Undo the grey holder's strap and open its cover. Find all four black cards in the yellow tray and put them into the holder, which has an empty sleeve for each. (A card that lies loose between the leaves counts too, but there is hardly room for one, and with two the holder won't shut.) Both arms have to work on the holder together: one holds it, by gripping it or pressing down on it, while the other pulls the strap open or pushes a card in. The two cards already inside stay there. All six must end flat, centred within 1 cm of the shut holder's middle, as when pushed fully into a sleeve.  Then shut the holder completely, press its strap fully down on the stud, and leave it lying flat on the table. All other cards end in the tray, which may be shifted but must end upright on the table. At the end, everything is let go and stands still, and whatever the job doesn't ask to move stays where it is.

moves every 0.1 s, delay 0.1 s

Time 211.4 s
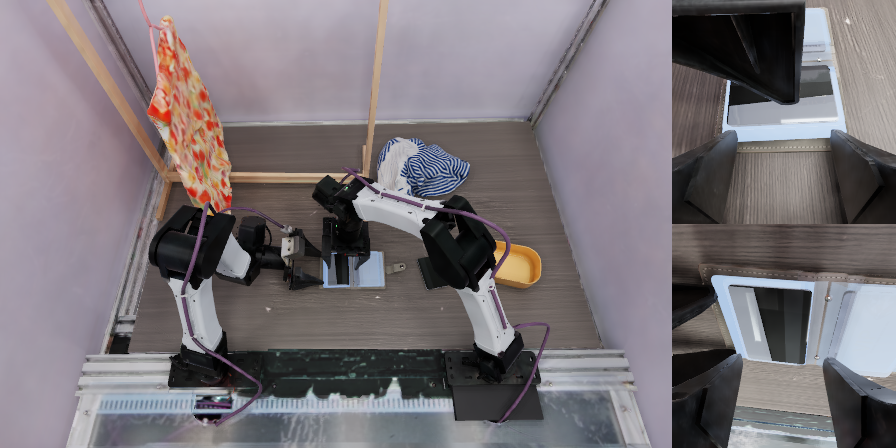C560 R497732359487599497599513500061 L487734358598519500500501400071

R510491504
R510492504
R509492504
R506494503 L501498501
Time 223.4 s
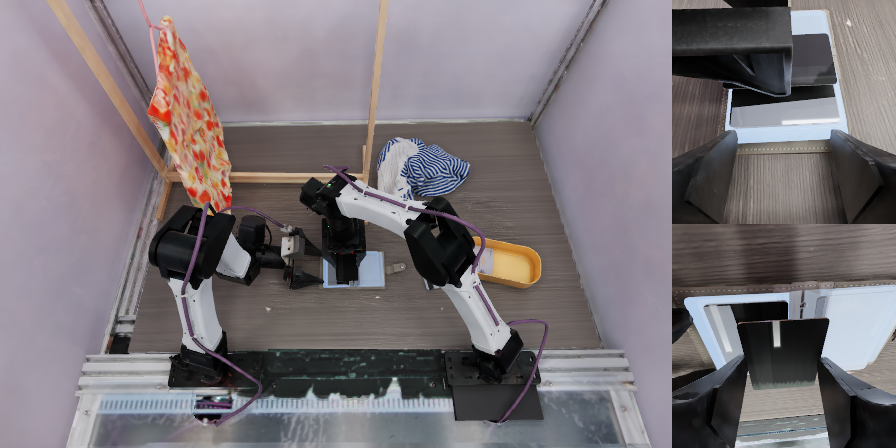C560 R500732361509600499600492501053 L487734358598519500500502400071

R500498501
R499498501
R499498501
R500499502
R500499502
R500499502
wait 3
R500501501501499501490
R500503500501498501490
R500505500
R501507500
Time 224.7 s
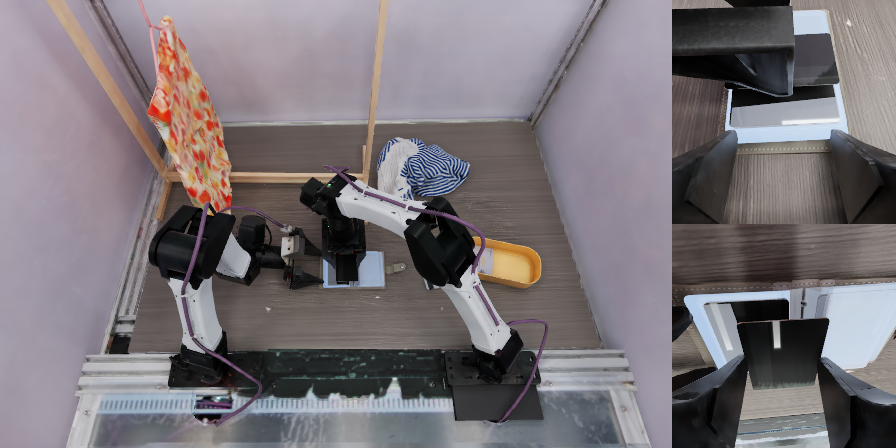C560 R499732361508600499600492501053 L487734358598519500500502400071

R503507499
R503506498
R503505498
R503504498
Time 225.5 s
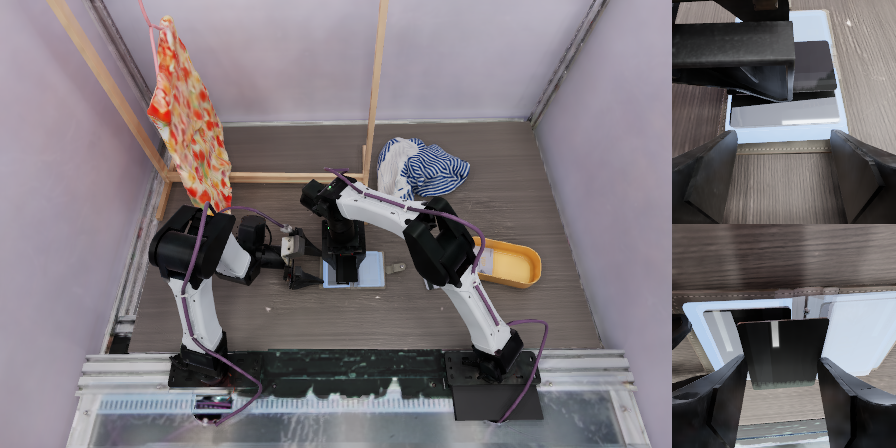C560 R500734360508600499600492502053 L487734358598519500500502400071

hold
hold
R500498500
R500498500
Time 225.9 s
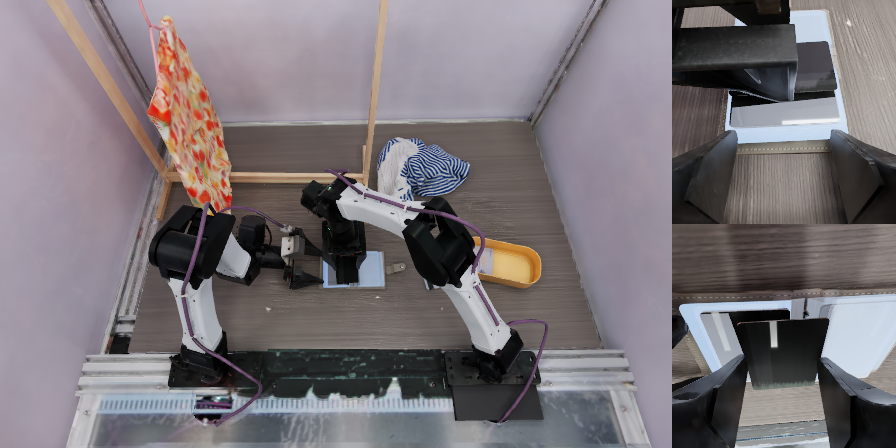C560 R500735360508600499600492503053 L487734358598519500500502400071

R500498500
hold
hold
hold
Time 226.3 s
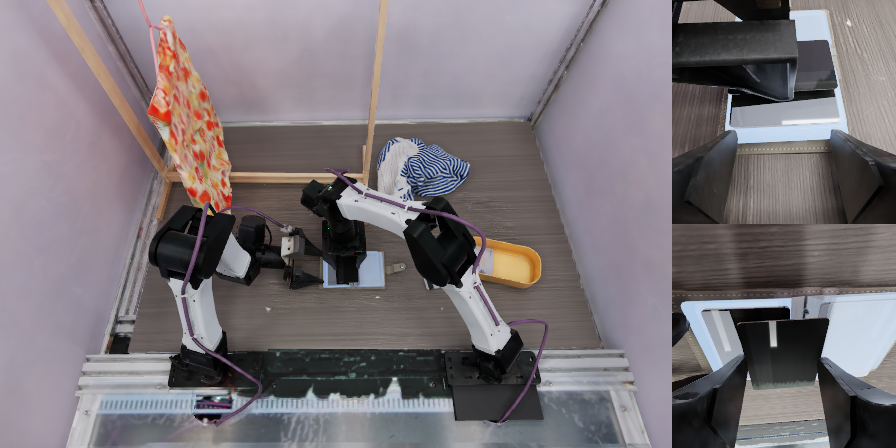C560 R500734361507600499600493503053 L487734358598519500500502400071

hold
hold
R501500500
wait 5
R502500500
hold
hold
hold
hold
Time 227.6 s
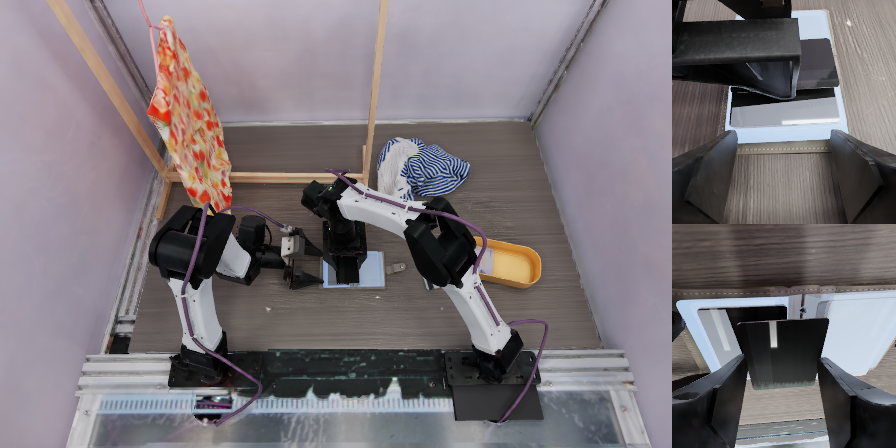C560 R500734360508600499600492503053 L487734358598519500500502400071

hold
R500500501500500500514
R500500501500500500509
R500500500500500500507
hold
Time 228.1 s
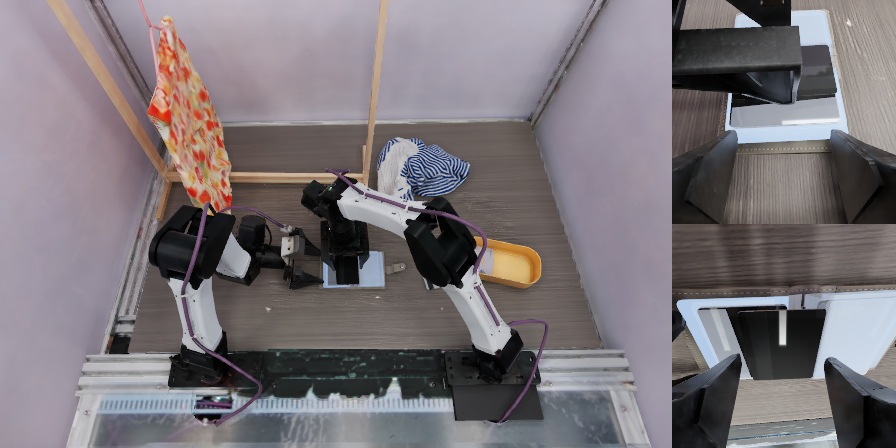C560 R500734360508600499600492503062 L487734358598519500500502400071

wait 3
R499503500500500498500 L499500499500499500500
R499505500500501495500 L499500498
R499505500500501496500 L499503498
R500505502500502496500 L499506497499498500500
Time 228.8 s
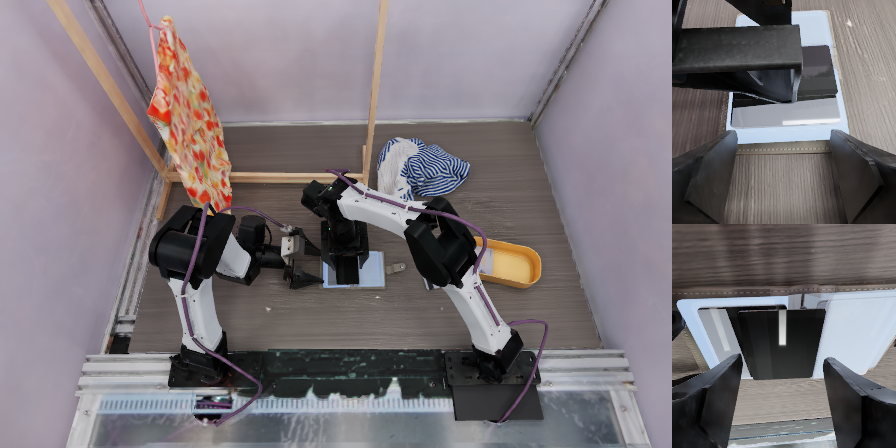C560 R500734360508600499600492503061 L487734359598519500500502400071

R501509500499502496500 L499507497
R501510499499501496500 L499505497
R501510499499501496500 L499504497
R501510499499502496500 L498504497
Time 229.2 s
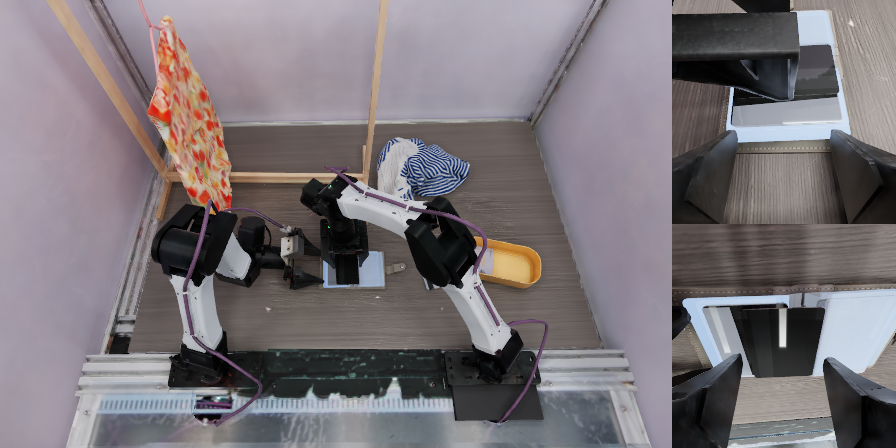C560 R500733361508600500600492503061 L487734359598518501501502400071

R501510499499502496500 L498504497
R501509498499501497500 L498504497
R501505498 L498504497
L499505497
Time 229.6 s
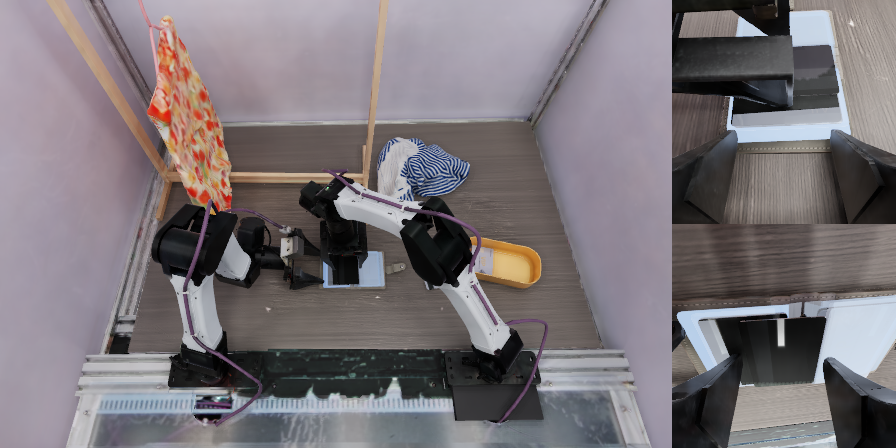C560 R500735361511599500599489502061 L487734359598517502501503400071

L499505498
L499505498
L499505498
L499504498
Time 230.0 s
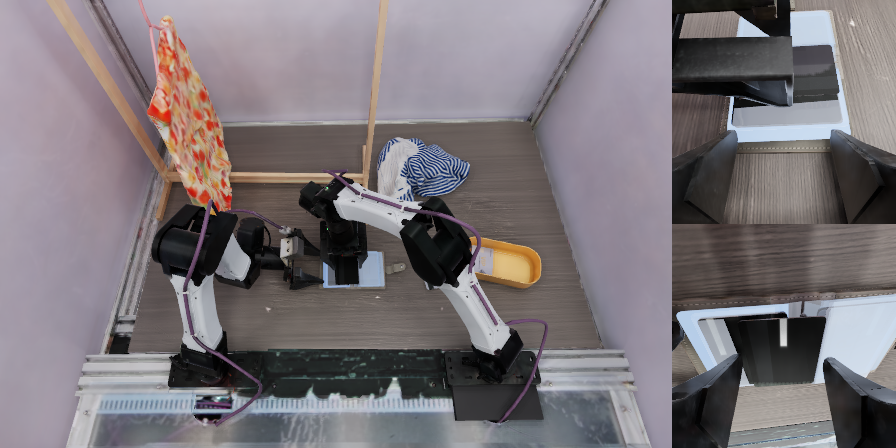C560 R500735361511599500599489501061 L487734359598517502502503400071

L499504498
L499504497
L499504497
L499504497
L499504497
L499503497
L499503498
L499503498
L499503498
L499503498
L499503498
L499503498
L499503498
L499503498
L499503498
R500501499 L499503498
R500502499 L499503498
R504502499 L499503498
R509502499 L499503498
R513502499 L499503498
R517502499 L499503498
R519502498 L499503498
R522502499 L499503498
R524501500 L499503498
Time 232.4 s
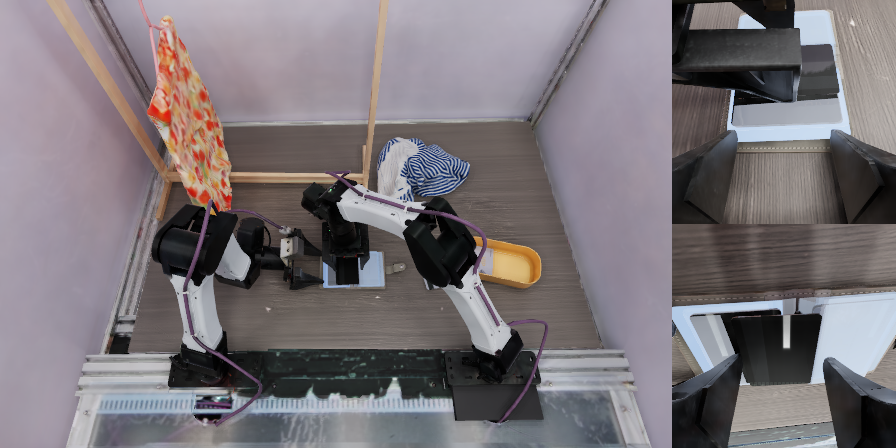C560 R501735360509600501600491501061 L487734359598517502502503400071

R526501501 L499503498
R527500502 L499503498
R526500503500499497500 L499503498
R526500503501499497500 L499503498
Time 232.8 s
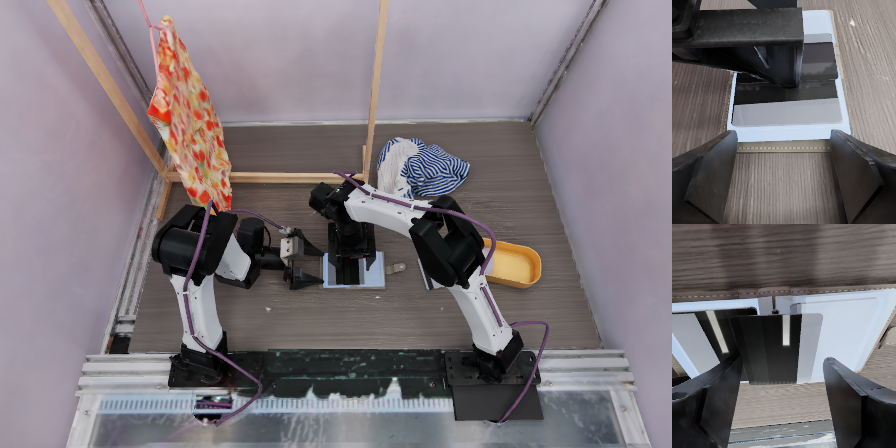C560 R505736359509600499600491501061 L487734359598517502502503400071

R526499504501499497500 L499503498
R526499504501499497500 L499503498
R525499504 L499503498
R521498504 L499503498
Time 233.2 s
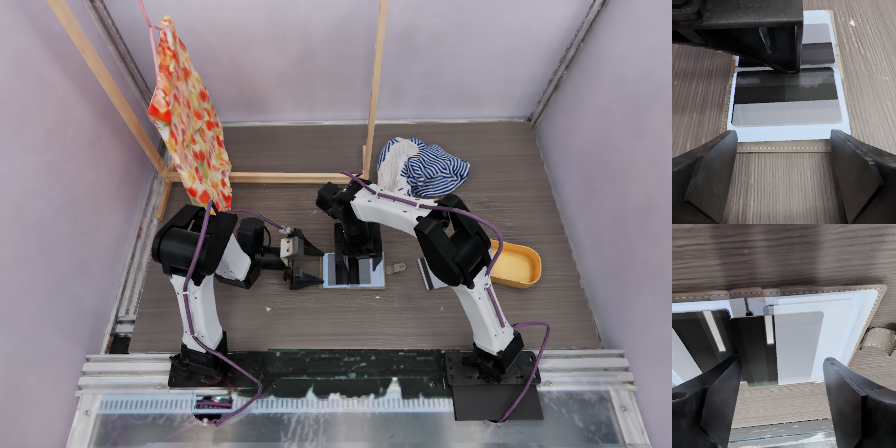C560 R509736359510600498600490502061 L487734359598517502502503400071

R517498505 L499503498
R513497505 L499503498
R512497505 L499503498
R512497505 L499503498
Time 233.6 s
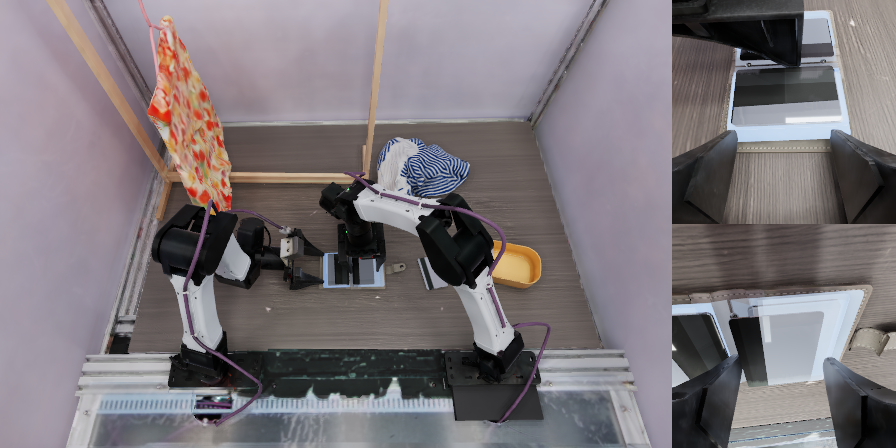C560 R511736359510599498599490502061 L487734359598517502502503400071

R512497505 L499503498
R508497505 L499503498
R500496506 L499503498
R492494504 L499503498
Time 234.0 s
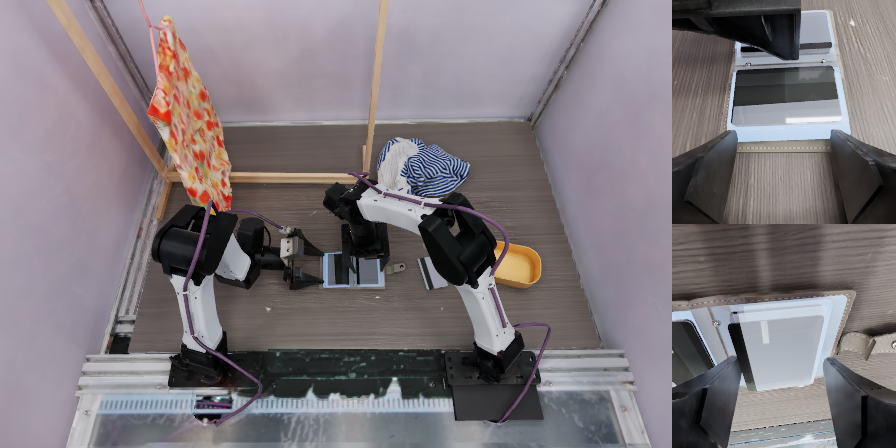C560 R513737359512599498599488502061 L487734359598517502502503400071

R489494504 L499503498
R489494504 L499503498
R490494503 L499502498
R490492501 L499502498
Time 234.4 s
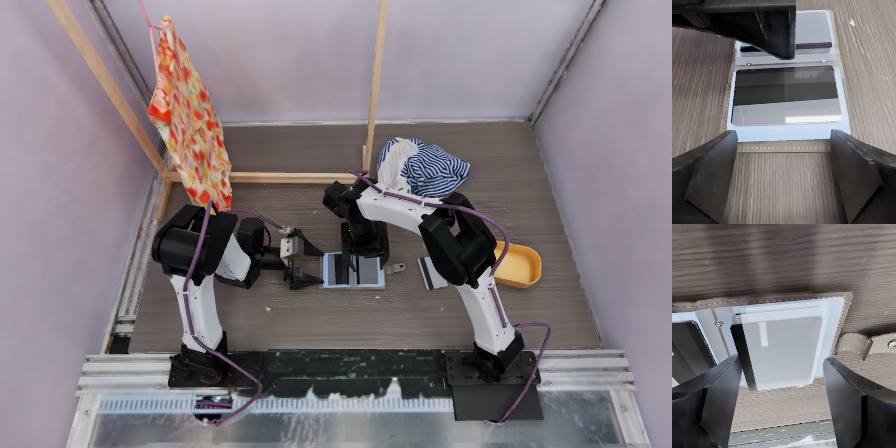C560 R513736360512599499599488502061 L487734359598517502502503400071

R490489500 L499502498
R489485500 L499503498
R489484499 L499503498
R489482498 L499502498
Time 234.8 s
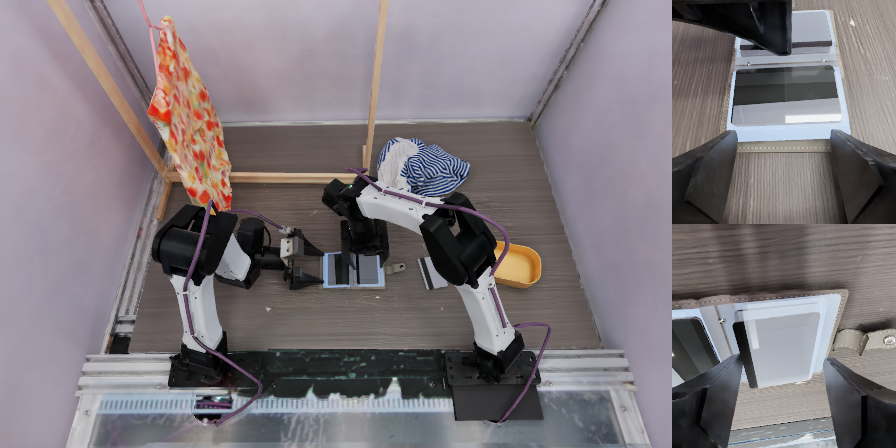C560 R513734361513599500599487502061 L487734359598517502502503400071

R489482498 L500502498
R488484498 L499502498
R487487498500501503500 L499502498
R487491497500501503500 L499502498
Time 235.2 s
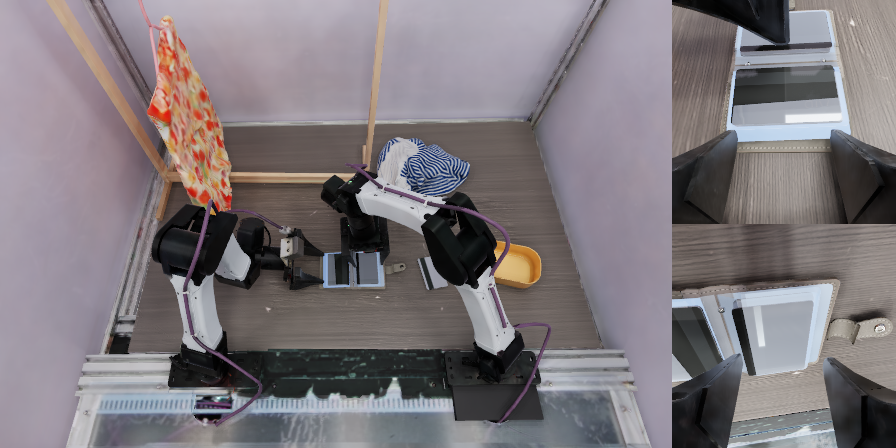C560 R513731361514599500599486502061 L487734359598517502502503400071

R487492497500501503500 L500503498
R487492498500501504500 L499503498
R486492498500501504500 L499502498
R487493498500501504500 L499502498
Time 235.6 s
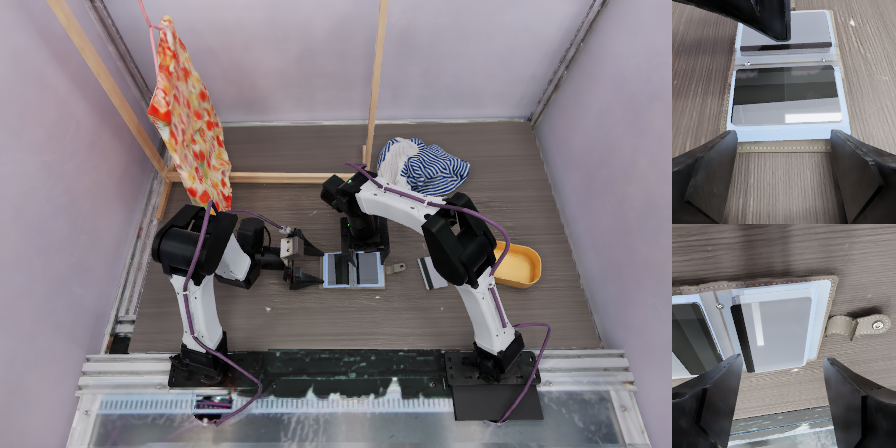C560 R513731361515599499599485502061 L487734359598517502502503400071

R490496498500501503500 L500502498
R494498497 L500502498
R497500497 L499502498
R498500499 L499502498
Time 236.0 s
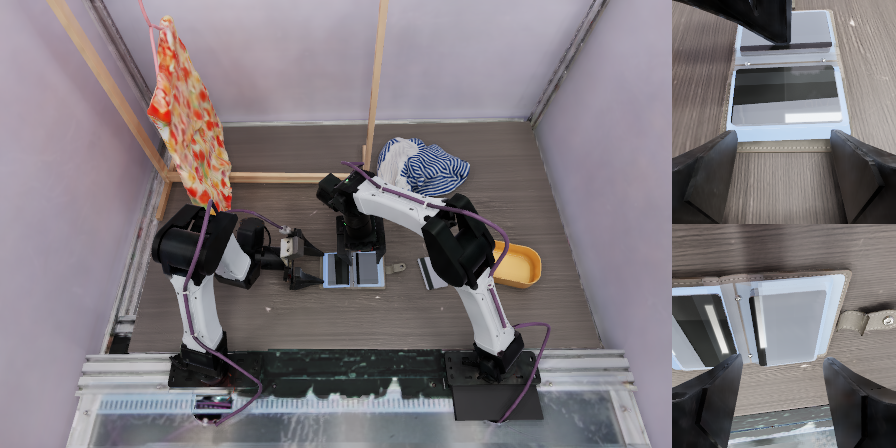C560 R510729361512599501599488502061 L487734359598517502502503400071

L499502498
L499502498
L500502498
L500502498
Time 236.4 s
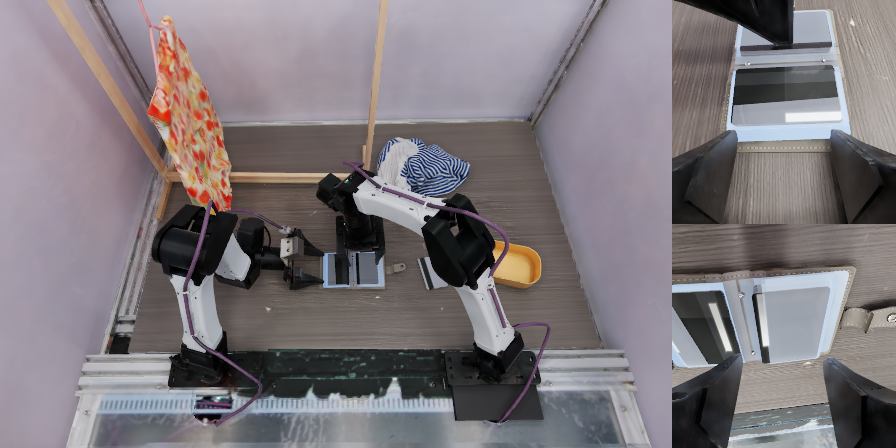C560 R510729361511599499599489501061 L487734359598517502502503400071

L499502498
R503499500500500504500 L499498498
R504498500500500508500 L500494498
R507496500500499514500 L500494498
R509492501501499519500 L500494498
R508488505503499524500 L500495499
R505486507504498528500 L500494499
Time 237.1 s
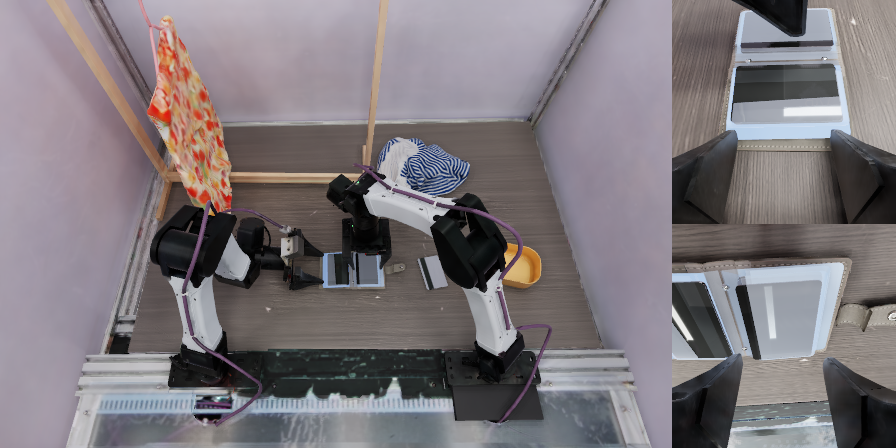C560 R513729358503600496600497499061 L487734359598519503503501400071

R502489506504496527500 L500494499
R500493505504495525500 L500494499
R497497505504495521476 L501494499
R496500504504495517475 L501495499
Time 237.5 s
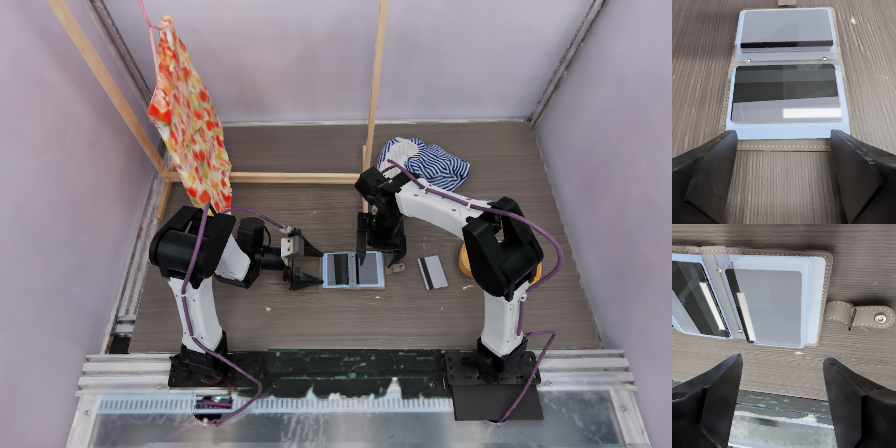C560 R517726359484599497599516497061 L487734359598519503503501400071

R495502504504496513481 L501495500
R496504505504496509500 L501496500
R497506505504497507500 L501496500
R498507505504497505500 L501496500
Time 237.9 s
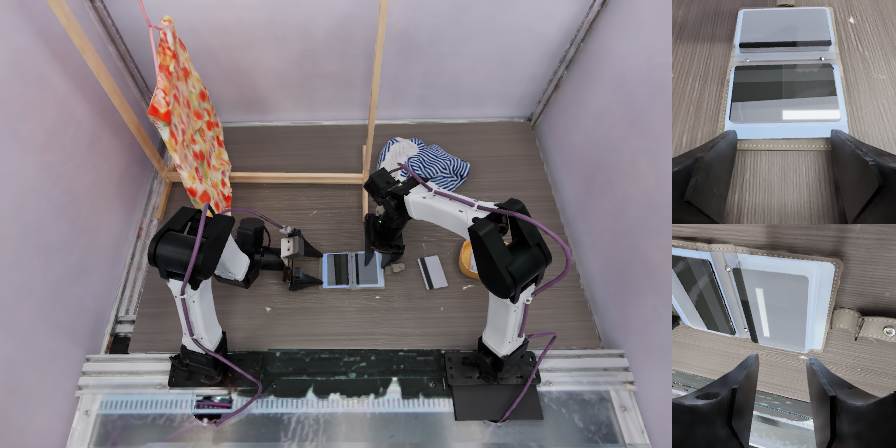C560 R516727359473596496596527498037 L486734358598520503503501400071

R499508504503497504500 L501496500
R500509503503497504500 L501496500
R500511503503497503500 L501496500
R501511502502498503500 L501496500
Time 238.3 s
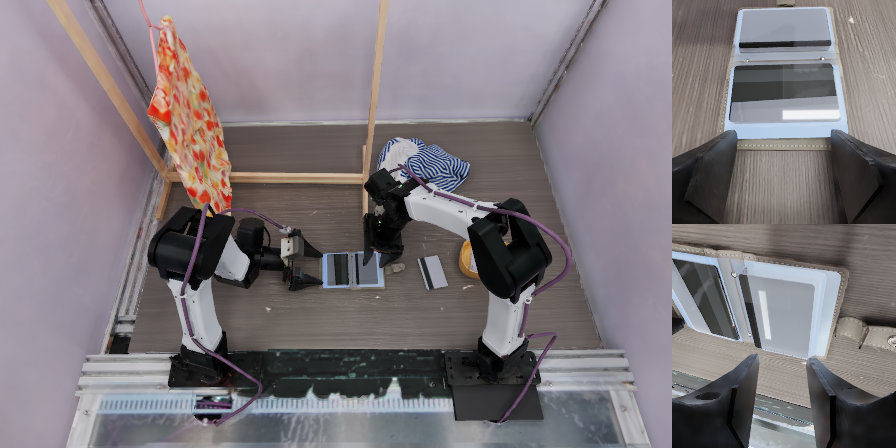C560 R516728359471596497596529499037 L486734358598520503503501400071

R501509502502498502500 L501496501
R501508502502498502500 L501496501
R502507501501498502500 L501497502
R502507501 L501497502503501499500
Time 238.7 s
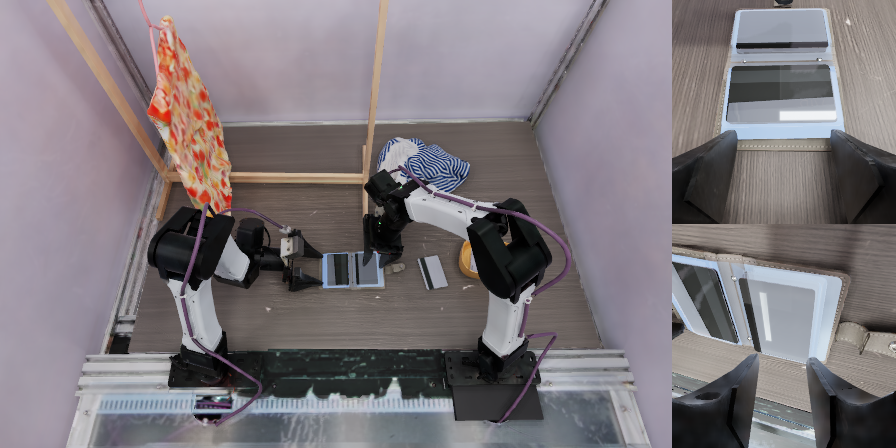C560 R515729360470595498596530500037 L486734358598519502503499400071

R502507501 L501497503503500499500
R502506501 L501497503503500499500
R501504501 L501497504503500499500
R500503501 L501498503503500499500
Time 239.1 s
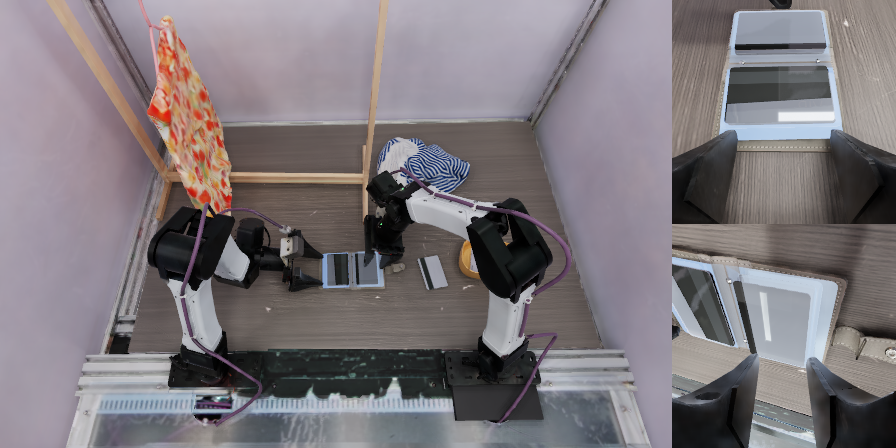C560 R516730360469595498595531501037 L486734357598519502502499400071

L501498503
L501499502
L500500501
hold
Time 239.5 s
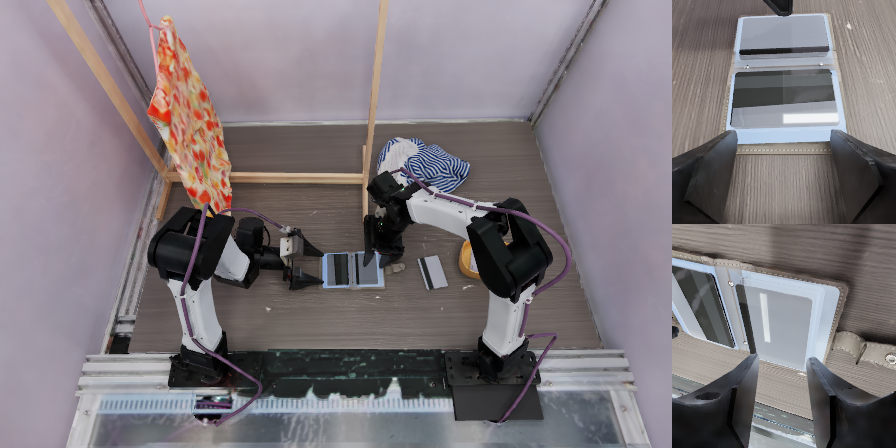C560 R516731360468595499595532502037 L487733358598518502502502400071

hold
hold
L500502499
L500502499
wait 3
R500502499 L496502499
R500505499 L493502498
R500506499 L490502498
R499507500 L488502496
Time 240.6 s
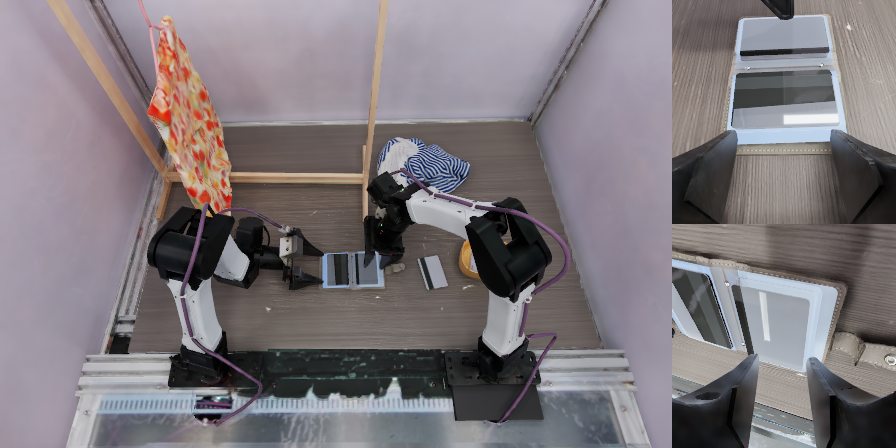C560 R516732360469595498595531502037 L486733358598518503502502400071

R498504502 L491501496
R497502503 L495499495
R497500503 L499497496
R498500503 L500496497
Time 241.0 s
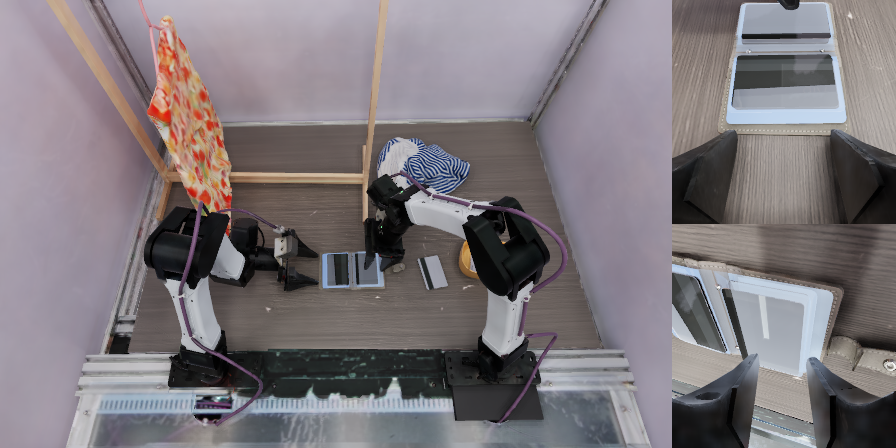C560 R517733359469595497595531501037 L483734358598518503504499400071

R498500502 L500496498
R498500502 L500498498
R498500502 L500501499
R499499501 L500505499
